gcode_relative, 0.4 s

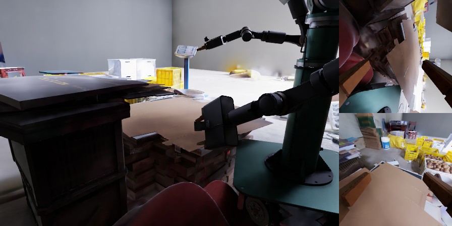R 355 -441 734, 94 -3 -35, -1 -100 4, 72. L 208 269 471, 64 -55 -53, 21 -54 81, 72. Camera 92 915 735, 31 -90 -29, -95 -33 0

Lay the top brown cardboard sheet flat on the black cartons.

T2 G91 G1 X2.5 Y-8.7 Z-9.5 A-1.3 B0.8 C-2.3 S72.0
